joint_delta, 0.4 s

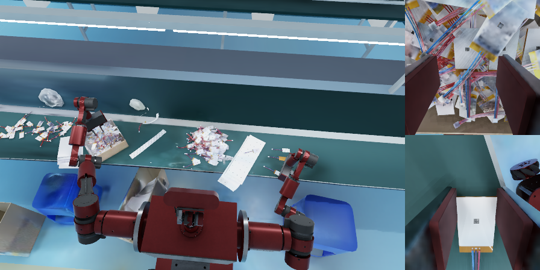R joints 128 -74 -71 -83 1 124 91, 447 -516 12, 1 0 -100, -91 42 0, 27. L joints -141 -61 106 -60 -32 107 -40, 589 681 136, 0 1 -100, 67 -74 0, 41. Camera -136 -41 1335, 53 3 -84, 8 -100 1

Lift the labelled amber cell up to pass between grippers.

R516505497482498534498495 L500500500500500500500501
